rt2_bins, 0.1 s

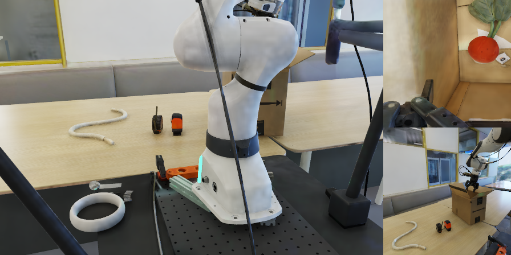R 538 -286 294, 15 26 -95, -30 -90 -30, 88. Camera -664 275 489, 90 -25 -35, -26 -96 0

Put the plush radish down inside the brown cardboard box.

0 128 128 143 128 128 128 1
